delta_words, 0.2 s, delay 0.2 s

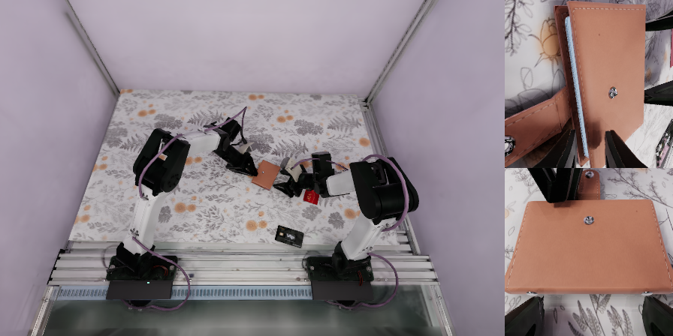R 139 834 425, -73 59 35, 44 2 90, 64. L 37 828 446, 70 67 -24, 56 -73 -39, 20. Camera 850, 4 87 49, 100 -4 0

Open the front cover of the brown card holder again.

R right 0 open 1 L right 4 up 1 near 3 tipnear 1 open 1
